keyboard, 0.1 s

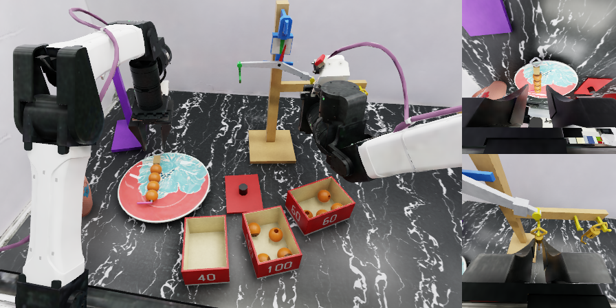R 170 392 570, -2 11 99, 100 -1 2, 17. L -196 464 546, -5 100 1, 100 5 7, 41. Camera 552, -1 68 73, 100 2 0

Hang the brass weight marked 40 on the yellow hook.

R> x17 L> f7
